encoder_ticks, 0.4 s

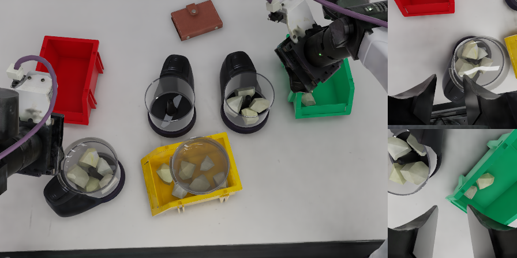R joints 12 108 92 -57 -15 -29, 387 -197 130, 25 31 -91, 68 -73 -6, 44. L joints -11 55 52 -49 0 -1, 230 263 172, 57 -10 -81, -18 -98 0, 40. Camera -1 13 868, 36 0 -93, -1 -100 0
2179,3274,3098,1405,1876,1718,44,1920,2675,2642,1485,2048,2039,40

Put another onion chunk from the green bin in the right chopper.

2093,3187,2989,1633,1956,2152,43,1920,2675,2642,1485,2048,2039,40
